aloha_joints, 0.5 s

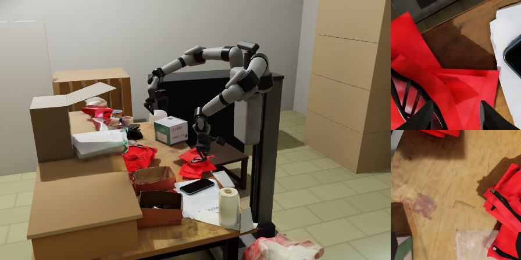R joints -74 60 -77 -75 27 -23 -78, 431 -239 265, -18 47 -86, 93 36 0, 89. L joints -77 45 -99 -100 -68 -48 -19, 291 137 122, -11 -12 -99, 44 89 -16, 35. Camera 880 1717 880, -30 -89 -34, -95 32 0
[-1.345, 0.793, -1.727, -1.753, -1.187, -0.841, -0.339, 0.39, -1.289, 1.049, -1.341, -1.315, 0.472, -0.406, -1.356, 0.99]

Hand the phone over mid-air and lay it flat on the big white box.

[-1.307, 1.057, -1.782, -1.820, -1.002, -0.453, -0.454, 0.88, -1.289, 1.049, -1.341, -1.315, 0.472, -0.406, -1.356, 1.00]
